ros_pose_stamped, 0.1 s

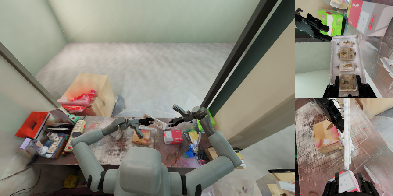R 431 -199 192, -1 70 -72, 91 -30 -30, 38. L 458 -45 169, 27 -90 -33, -22 28 -93, 34. Camera -52 -32 1102, 64 4 -76, 5 -100 -1
right_pose: {position: {x: 0.4309, y: -0.1988, z: 0.1923}, orientation: {x: -0.780, y: -0.499, z: -0.199, w: 0.320}}
right_gripper: {position: 0.0380}
left_pose: {position: {x: 0.4584, y: -0.0447, z: 0.1693}, orientation: {x: -0.170, y: 0.799, z: -0.575, w: 0.046}}
left_gripper: {position: 0.0340}

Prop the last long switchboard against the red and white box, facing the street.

right_pose: {position: {x: 0.4321, y: -0.1848, z: 0.1776}, orientation: {x: -0.780, y: -0.499, z: -0.199, w: 0.320}}
right_gripper: {position: 0.0383}
left_pose: {position: {x: 0.4584, y: -0.0448, z: 0.1696}, orientation: {x: -0.170, y: 0.799, z: -0.575, w: 0.046}}
left_gripper: {position: 0.0216}
